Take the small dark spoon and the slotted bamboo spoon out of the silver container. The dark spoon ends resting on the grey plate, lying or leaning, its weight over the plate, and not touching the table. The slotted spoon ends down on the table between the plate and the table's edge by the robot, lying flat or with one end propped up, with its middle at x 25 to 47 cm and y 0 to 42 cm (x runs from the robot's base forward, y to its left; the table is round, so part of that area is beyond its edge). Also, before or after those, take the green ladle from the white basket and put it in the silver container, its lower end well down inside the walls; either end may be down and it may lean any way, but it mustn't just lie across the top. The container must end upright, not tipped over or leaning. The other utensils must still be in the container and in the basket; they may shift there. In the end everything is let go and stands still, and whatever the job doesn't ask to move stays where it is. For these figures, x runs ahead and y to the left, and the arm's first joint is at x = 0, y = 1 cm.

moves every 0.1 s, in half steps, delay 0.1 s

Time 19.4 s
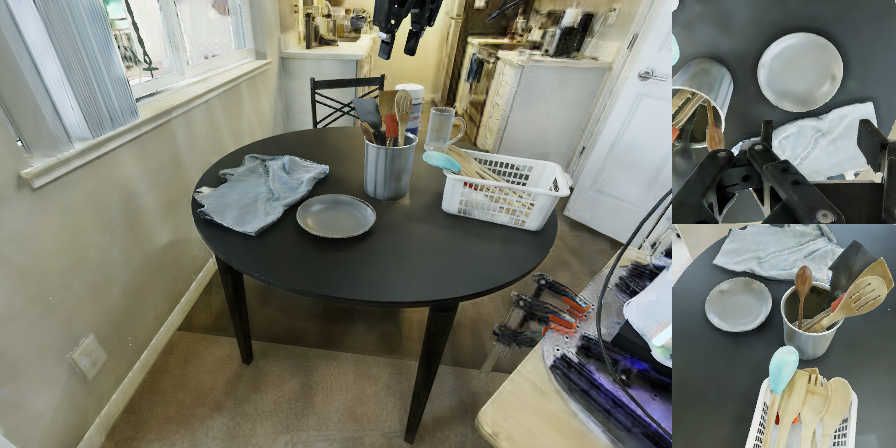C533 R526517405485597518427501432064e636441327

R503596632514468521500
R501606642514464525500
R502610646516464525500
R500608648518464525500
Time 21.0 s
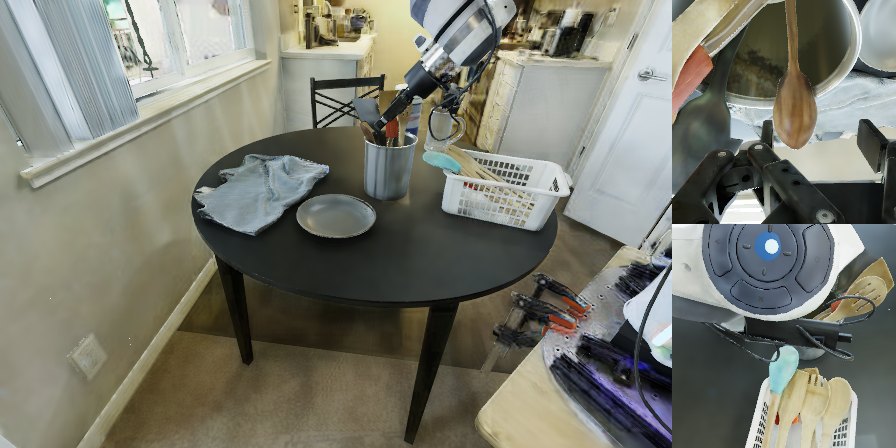C533 R529562460440577523465501406064e614450363

R482492520506498506500
R485488515504498504500
R489490515
R493492515
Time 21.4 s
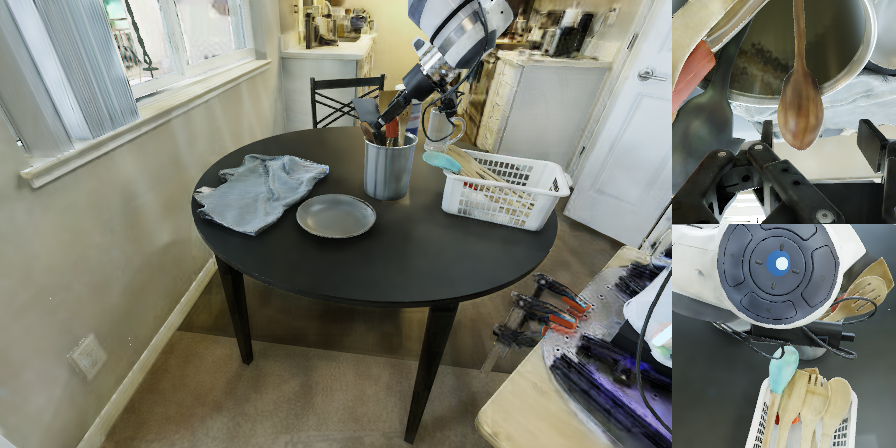C533 R527562461439575524466502406064e613451365

R495496512
R497500508
R496502504
R498502502
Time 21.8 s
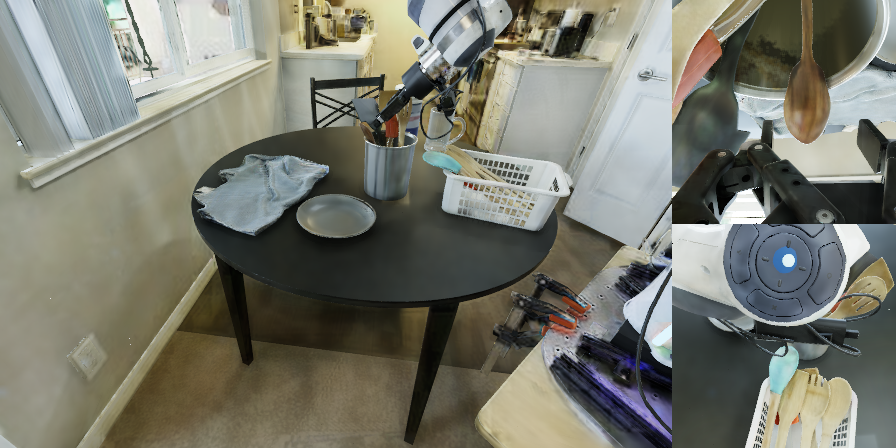C533 R527562463438575524467503406064e613451365

hold
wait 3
R494506502
R488514505
R473532510
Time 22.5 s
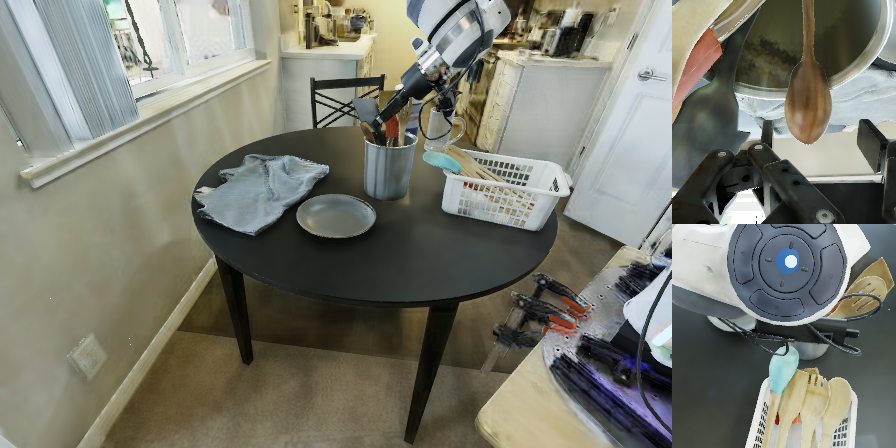C533 R526562463438574524467503406064e612452367

R461548517
R461550519
R465546519
R477530516
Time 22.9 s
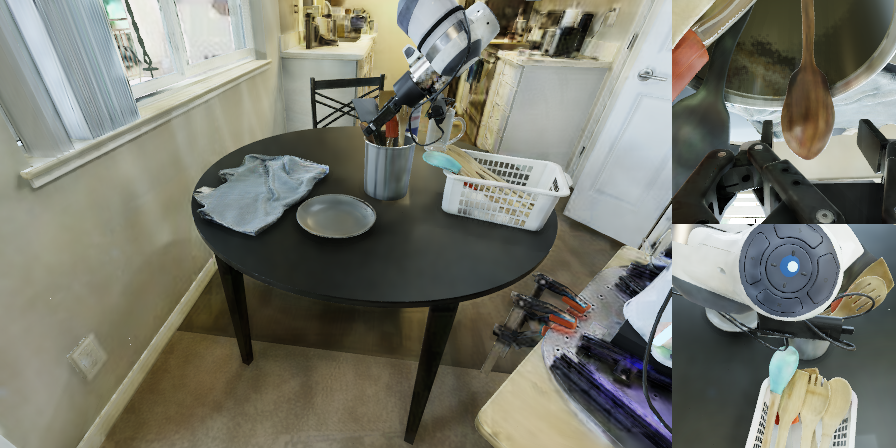C533 R522567464438574524467502406064e610455370

R487514511
R493502507
R494498504
R496496502
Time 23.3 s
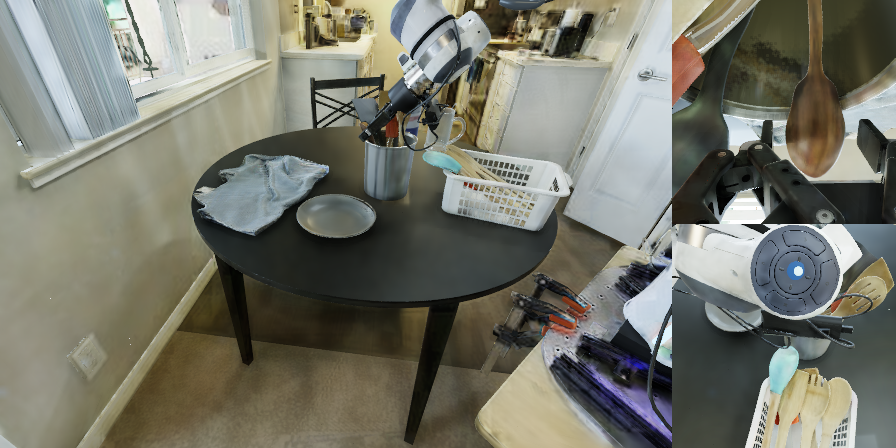C533 R520570466438574524467502406064e608457373

hold
hold
hold
hold
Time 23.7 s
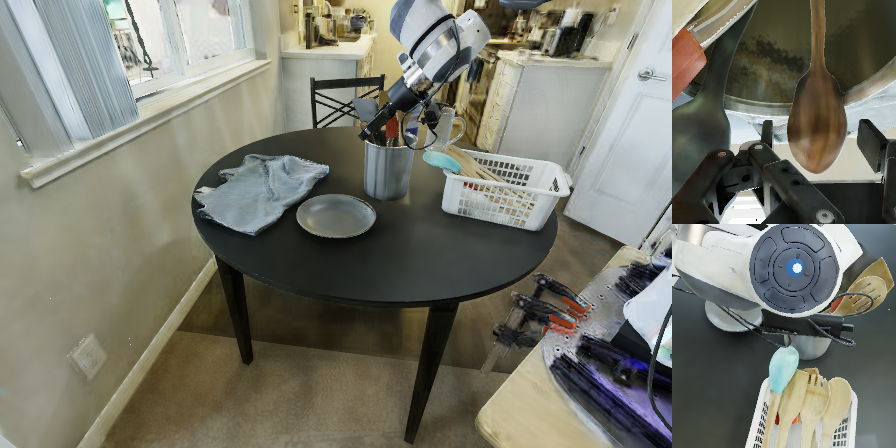C533 R519570466438574524467503406064e608457373

hold
hold
hold
hold
hold
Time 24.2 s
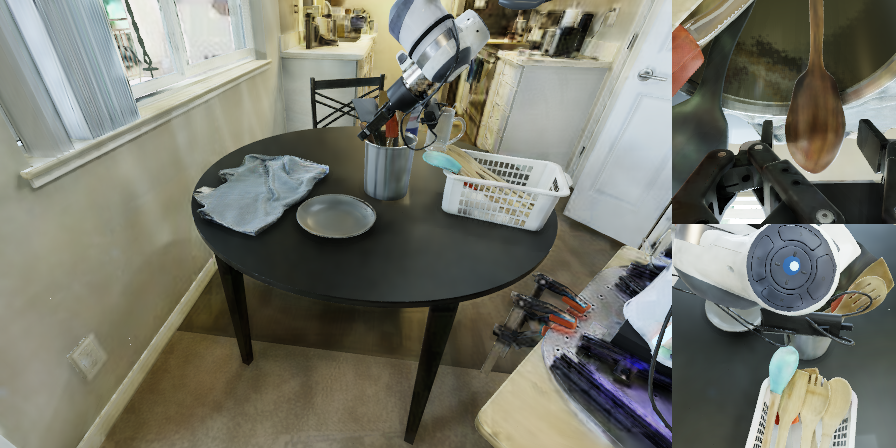C533 R519570466438574524467503406064e608457372

hold
hold
hold
R500500498500500500460
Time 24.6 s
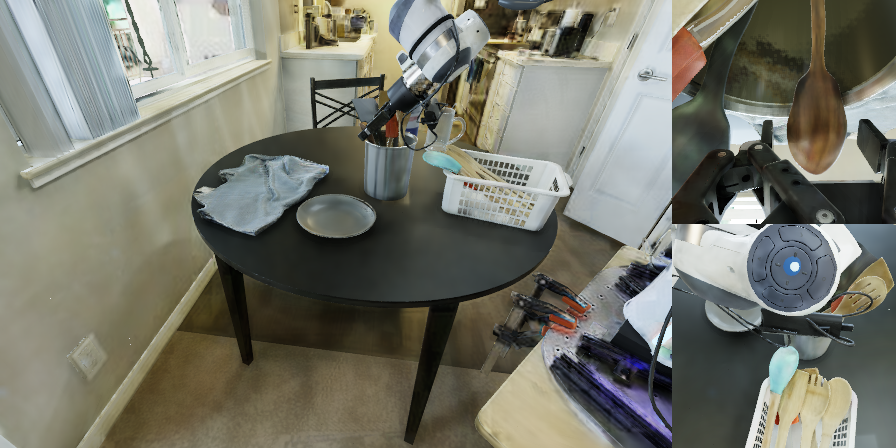C533 R519570466438575525467503406064e607457372

R500500500500500500460
R500500500500500500460
R500500500500500500460
R500500500500500500460
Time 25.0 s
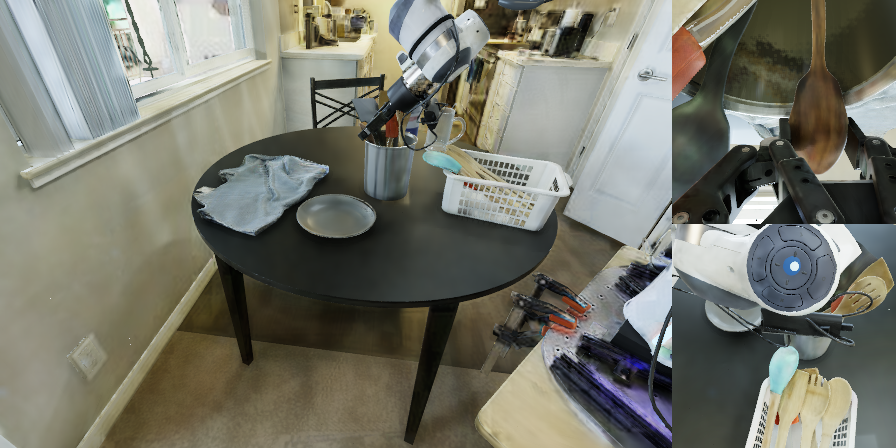C533 R519570466438575525467503406041e607457372

R500500500500500500460
R500500500500500500460
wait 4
R496492500
R492484501
R480462506
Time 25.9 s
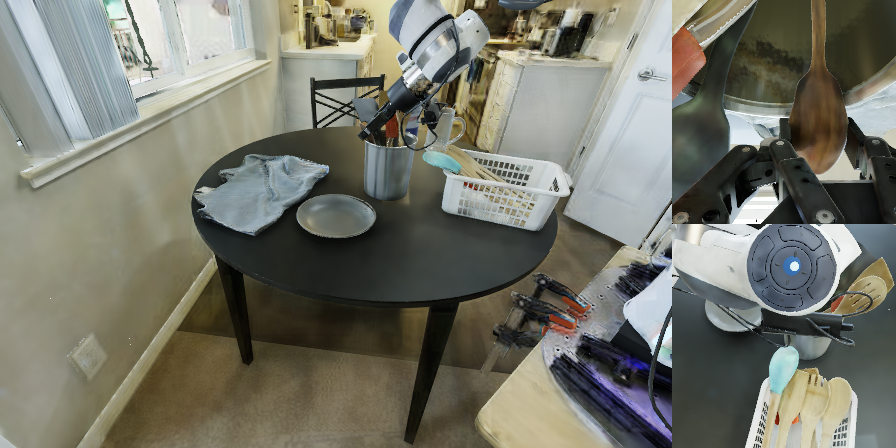C533 R519570466438574525466503406041e607457372

R473442508
R471404514498500502490
R475374518494500504490
R492350523489500507490
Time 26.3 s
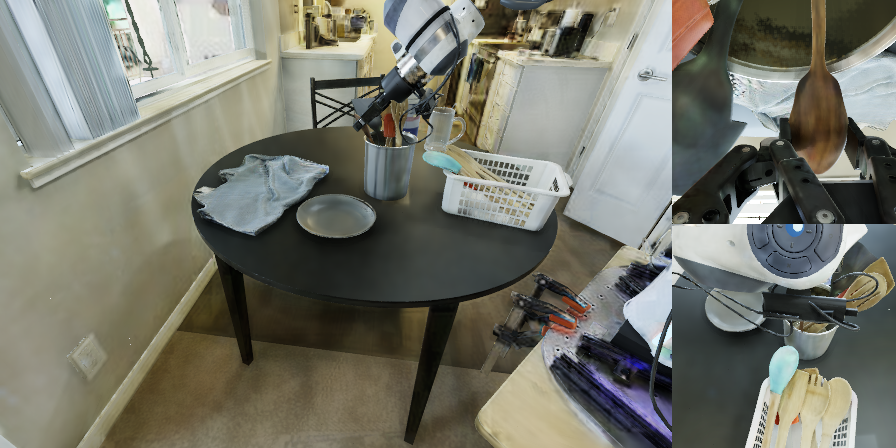C533 R514560469438574526465504406041e608456370

R510336523483500507490
R528328526479502508490
R536326527477502508490
R536338523476502506490
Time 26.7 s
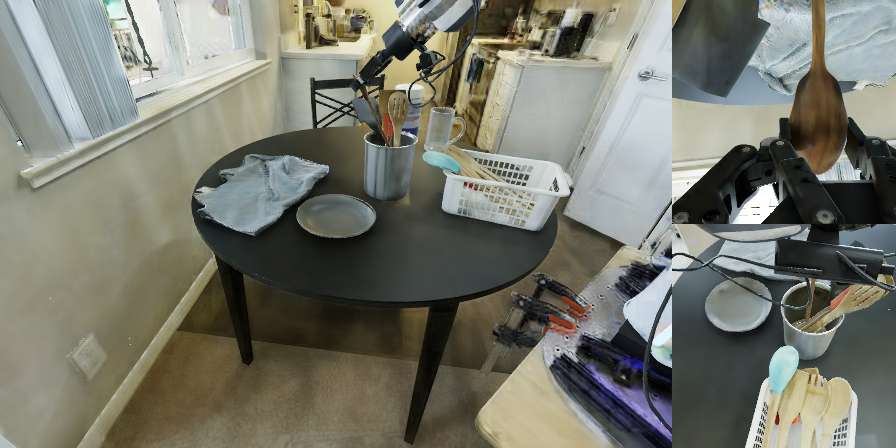C533 R514538475435573523463497407041e612453367

R532350520476502504490
R512394499478498496490
R494430480479496488490
R466492449484492475490
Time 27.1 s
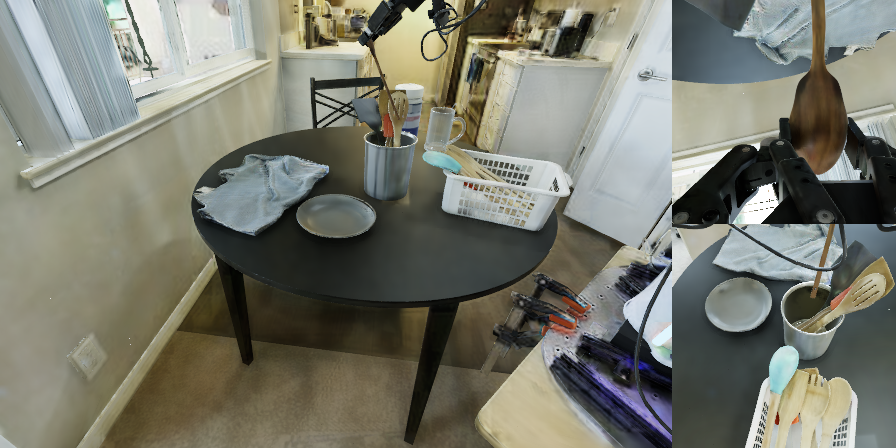C533 R517515479433572517462487408041e616450364

R446538426487490465490
R426580406489488457490
R417604396490486453490
R419616394492486450490
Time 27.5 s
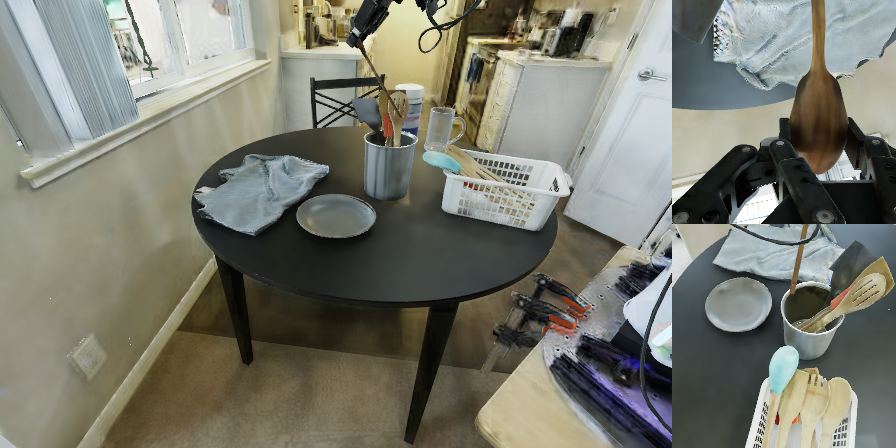C533 R508519467445583510465488407041e613451364

R425620396494486450490
R436618399494488450490
R442616402494488450490
R452620408494490448490
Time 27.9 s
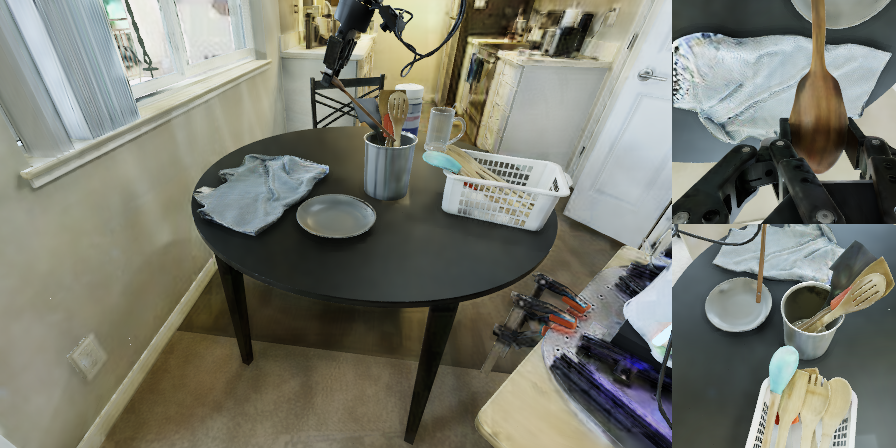C533 R495538449465594505470494405041e603456364

R459626411492494448490
R476634428490500447490
R492642444490508447490
R511652467485518443490
